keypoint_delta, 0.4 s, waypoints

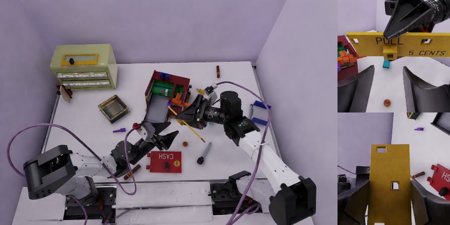R 60 705 392, -87 32 38, 40 91 13, 62. L 20 723 360, 75 -25 62, 60 -15 -79, 48. Camera 958, 1 86 51, 100 -1 0

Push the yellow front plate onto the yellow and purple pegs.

R501499500516538507484462496 L517495512496496504501496497
